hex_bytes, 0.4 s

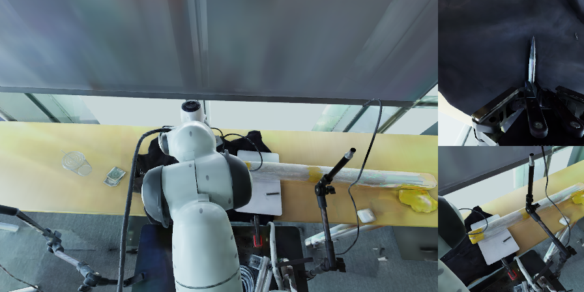R -100 996 535, 0 100 -1, -84 -1 -54, 8. Camera 1029, 0 87 50, 100 0 0

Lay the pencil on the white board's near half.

7FF7F86448077F87FFFFF
